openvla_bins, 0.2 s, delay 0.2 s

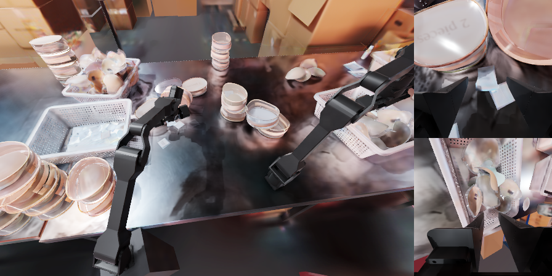R 683 -124 645, 47 42 78, 87 -39 -31, 27. L -194 -101 872, -26 7 96, 90 -35 27, 71. Camera 667, 0 -61 -79

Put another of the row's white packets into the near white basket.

128 128 128 128 128 128 78 127 128 133 127 127 125 210
